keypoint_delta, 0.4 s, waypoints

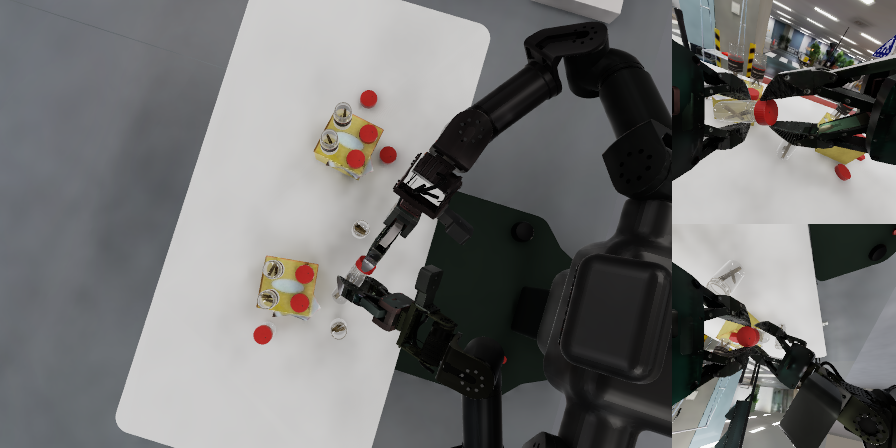R 66 1215 -2, -50 54 -67, -29 -84 -46, 42. L 23 1257 -35, -70 54 47, 66 75 12, 39. Camera 1372, 0 100 7, 100 0 0

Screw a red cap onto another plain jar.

R495505494499496499502505503 L500500500490489497510512501
